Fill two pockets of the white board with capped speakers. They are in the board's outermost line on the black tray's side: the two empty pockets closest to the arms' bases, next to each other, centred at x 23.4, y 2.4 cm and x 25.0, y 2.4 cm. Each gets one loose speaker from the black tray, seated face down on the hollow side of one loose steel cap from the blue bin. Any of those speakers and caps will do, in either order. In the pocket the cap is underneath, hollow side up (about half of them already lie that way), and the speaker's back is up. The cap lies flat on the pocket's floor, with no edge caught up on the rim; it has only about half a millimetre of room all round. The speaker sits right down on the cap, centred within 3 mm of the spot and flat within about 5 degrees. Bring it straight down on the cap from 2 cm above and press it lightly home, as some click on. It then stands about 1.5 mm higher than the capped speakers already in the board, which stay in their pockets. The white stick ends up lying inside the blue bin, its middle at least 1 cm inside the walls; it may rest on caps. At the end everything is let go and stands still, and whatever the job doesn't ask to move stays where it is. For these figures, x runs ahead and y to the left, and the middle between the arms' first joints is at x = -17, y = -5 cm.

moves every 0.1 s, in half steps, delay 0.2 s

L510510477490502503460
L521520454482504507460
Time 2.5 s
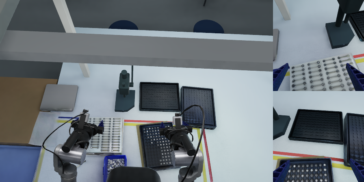C563 R551763340492559580600501509104e557758235 L444762344518558580597501478103e425759239

L530522446478508508460e465492513
L534524441477508508460e455488519
L528522446479508510460
L530520448481508509473
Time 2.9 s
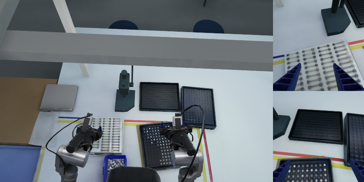C563 R551763340492559580600501509104e557758235 L449768333517571569597502474044e422758241

L530522444479506510488e478488528
L530522448478506508500e441472542
L528522446479510510500
L528524442477510510500
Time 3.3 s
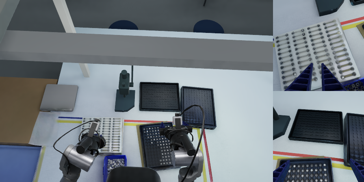C563 R551763340492559580600501509104e557758235 L455773321515582556596502470017e415753248

L522524446479508512500e426422582
L524524448479508512500e460430577
L528526444477510510500
L524524448479508510500
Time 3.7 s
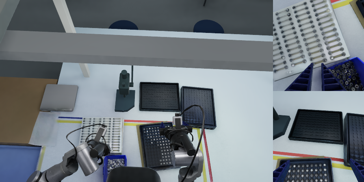C563 R551763340492559580600501509104e557758235 L460778309512591540594502466017e401741262

L524524446479506510500e510460555
L524526444477508510500
L524524448479508510500
L526526448479506510500e531486538
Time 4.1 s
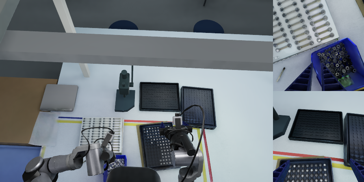C563 R551763340492559580600501509104e557758235 L466783297508597524592502460017e402734273

L526530446477508510500
L524530448478508508500
L515542463484504505500e519496515
L508550477490502505500e507490514
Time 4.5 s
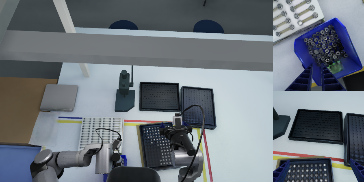C563 R551763340492559580600501509104e557758235 L471789286503600507590500456017e408733279

L503548484492502507500
L505538486494502504500
L503524492e501484514
L500520496e495474518
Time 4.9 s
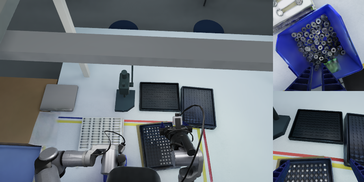C563 R551763340492559580600501509104e557758235 L473798282501600501589500455017e411732281

L496520504
L498520500
L498516500e497484510
L500516498e499480514
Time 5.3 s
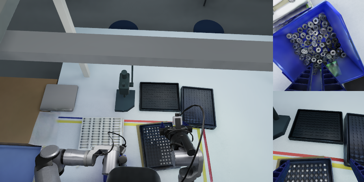C563 R551763340492559580600501509104e557758235 L473802281500600501589500455017e411730282

L496512502
L498512500
L498512502
L498510500
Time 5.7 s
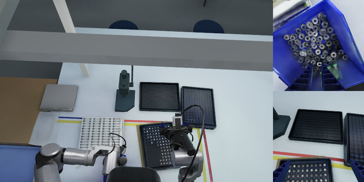C563 R551763340492559580600501509104e557758235 L473805281500600501589500454017e411729284

L500506498e499490508
Le501488508
hold
hold
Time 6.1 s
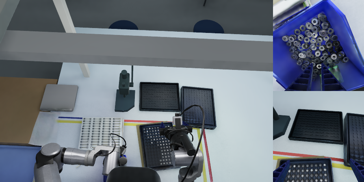C563 R551763340492559580600501509104e557758235 L473806281501600501589500454017e411728284

hold
L496502502496514498500
L496502504492528499500
L495504508492532499500
L497504508494532498500
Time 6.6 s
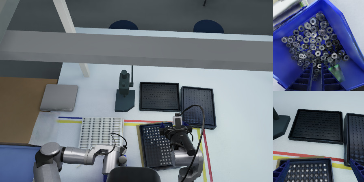C563 R551763340492559580600501509104e557758235 L473806281501600498585498448017e411727285

L494504506494532498500
L496502506492534499500
L495504508492532499500
L497504508494532498500
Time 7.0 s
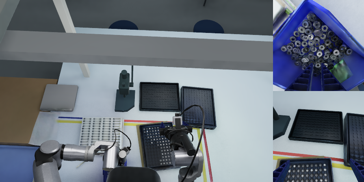C563 R551763340492559580600501509104e557758235 L472807282501600491567493426017e411724287

L496504506494532498500
L498502504492532499500
L498502504492532499500
L498504506494532498500
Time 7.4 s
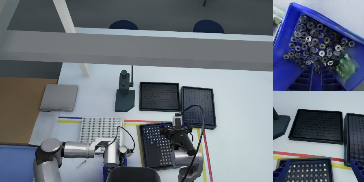C563 R551763340492559580600501509104e557758235 L471808283500599485547487413017e413722288

L496504506494532498500
L496504506492532499500
L498508504496518498500e506510498
L500510500e502514494
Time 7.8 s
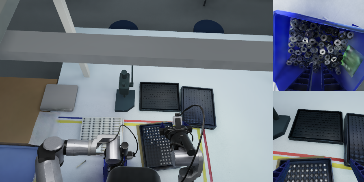C563 R551763340492559580600501509104e557758235 L470808284497598480524482405017e414722290

L502508496
L502508498
L502510498
L500510496
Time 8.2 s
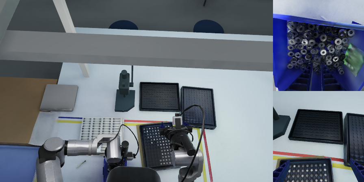C563 R551763340492559580600501509104e557758235 L470810284497598480522482404017e415723289

L500510498
L500510498
L502508496
L502506496
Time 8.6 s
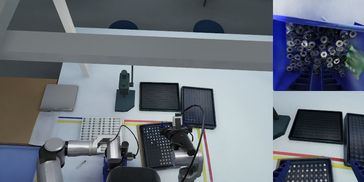C563 R551763340492559580600501509104e557758235 L470812284497598480523482404017e415724289

L500502498
L500502500
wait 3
L500500500500500500483
L500500500500500500483
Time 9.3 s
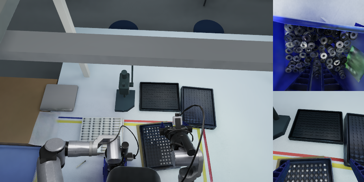C563 R551763340492559580600501509104e557758235 L470812284497598480522482404017e415724289

L500500500500500500490
L500500500500500500490
L500500500500500500490
L500498500
L500494500
L500482500
L500470500
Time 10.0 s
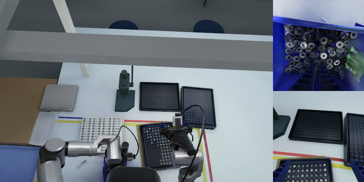C563 R551763340492559580600501509104e557758235 L470812284497598480522481404010e415723289

L502460504
L500456504
L500472504
L502490504
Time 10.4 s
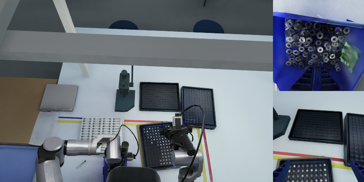C563 R551763340492559580600501509104e557758235 L470805283497598480522481404010e414722290

hold
hold
L505474512502490500490
L510452521506478500490
L513450543508472499490
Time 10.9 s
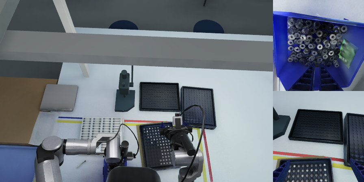C563 R551763340492559580600501509104e557758235 L470804284497598480524481405010e414720290

L514460557508470499490
L508476548506476500490
L506490550506478500490
L507498564508472499490
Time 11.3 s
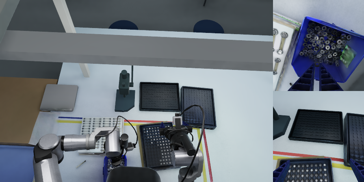C563 R551763340492559580600501509104e557758235 L473795293501599485543486411010e414716292

L508498556506476500490
L508500556506476500490
L511500567508472499490
L508498558506478500490
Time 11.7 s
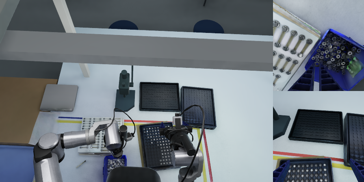C563 R551763340492559580600501509104e557758235 L474795303503599489557489418010e415715293

L508498556506476500490
L509500566508470499490
L506500556508478499490
L506500554506478500490
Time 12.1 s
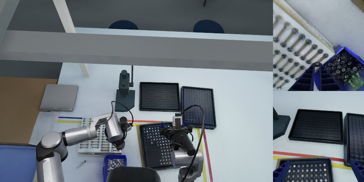C563 R551763340492559580600501509104e557758235 L476795316505600495573493432010e418715294

L508500558506476500490
L508500556506476500490
L504500532504486500490
L504508522
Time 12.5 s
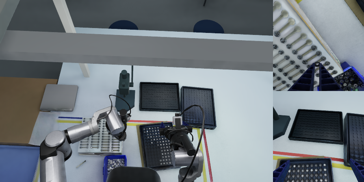C563 R551763340492559580600501509104e557758235 L477796327505600500583496444010e422714295

L503516520
L501518520
L499516516
L501512514
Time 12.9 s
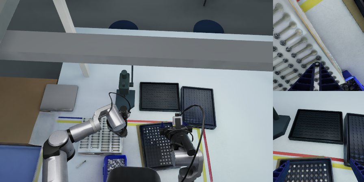C563 R551763340492559580600501509104e557758235 L478798330505600500584496445010e425715296

L501508512500498500490
L501504508
L500506504
L502510502
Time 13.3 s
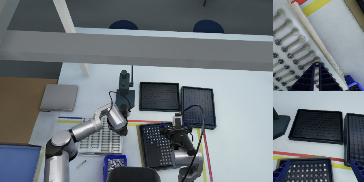C563 R551763340492559580600501509104e557758235 L478800332505600500584496446010e427716296

L500512500
L498512498
L498506500
hold
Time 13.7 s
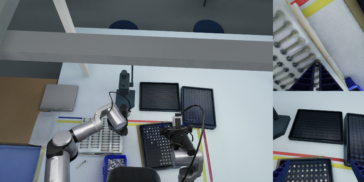C563 R551763340492559580600501509104e557758235 L478802333505600500584496446010e428717296

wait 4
L500504500
L500506500
L500504498
L500502500
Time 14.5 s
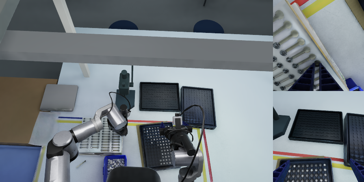C563 R551763340492559580600501509104e557758235 L478803333505600501584496446010e428717295

hold
hold
hold
hold
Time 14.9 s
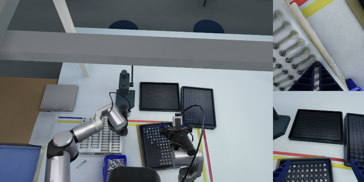C563 R551763340492559580600501509104e557758235 L478803333505600500584496446010e428717295

L498500500500500500514
L498500500500500500507
hold
hold
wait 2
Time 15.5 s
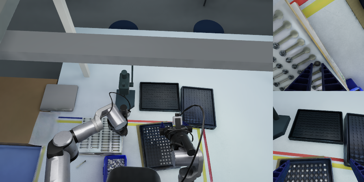C563 R551763340492559580600501509104e557758235 L478803333505600500584496446017e428717295

hold
L500498500
L500494500
L500484500
L502474500
L504464502
L504460502
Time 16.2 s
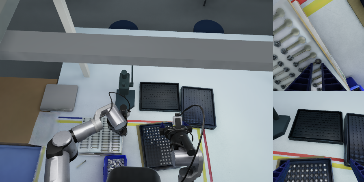C563 R551763340492559580600501509104e557758235 L477801332505600500584496446017e427716296

L502472502
L504488502
hold
hold
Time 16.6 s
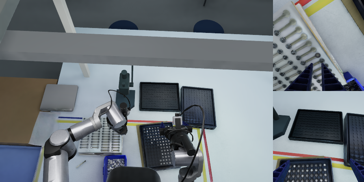C563 R551763340492559580600501509104e557758235 L477796333505600500584496446017e425714296

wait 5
L501494480504512500500
L501488462506524500500
L498496440506532500500
L499502430508536499500
L500504424508538499500
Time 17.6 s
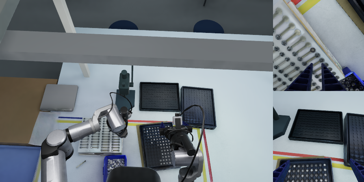C563 R551763340492559580600501509104e557758235 L478794326506600503576498435017e421713295

L502502422508538497500
L500502424508536497500
L500504422506536500500e475518482
L502504422506538500500e479520484
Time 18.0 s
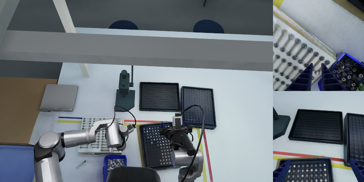C563 R551763340492559580600501509104e557758235 L478794312509599508556502417017e414714293

L502502424506538498500
L498502424508538497500
L498502422508536499500
L500510422506536500500
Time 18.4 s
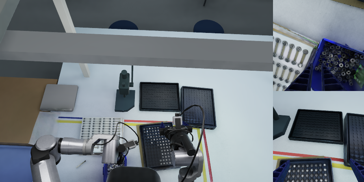C563 R551763340492559580600501509104e557758235 L479794297512599511533507406017e410717290

L503518426506538498500
L504540448506538500500
L508552471506532500500e499534480
L503542486502520500500e497528482
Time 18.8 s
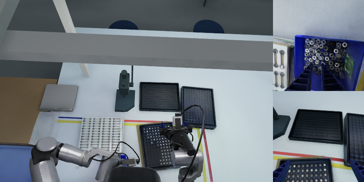C563 R551763340492559580600501509104e557758235 L480797286516598513510512401017e409719288

L501536490500510500500
L502534500
L502534496500504500500
L502526498
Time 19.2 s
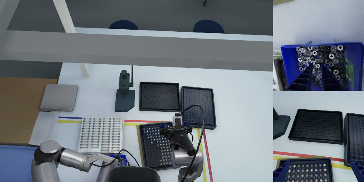C563 R551763340492559580600501509104e557758235 L481805283518597514497514401017e409724286

L500516496
L500512498
L500512500
L500510498
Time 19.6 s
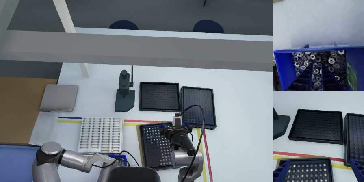C563 R551763340492559580600501509104e557758235 L481809283518597514496515401017e410726285

L500510498
L502512498
L502512498
L502510498
